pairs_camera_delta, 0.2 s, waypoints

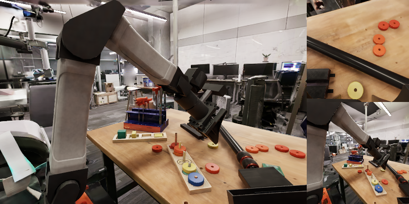R 194 124 528, 72 61 34, 29 18 -94, 58. Camera 276, -3 -98 -21

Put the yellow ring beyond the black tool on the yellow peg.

position x=+3 y=+5 z=+5 rotation rx=+0.1 ry=+0.1 rz=-0.1 grip=-1
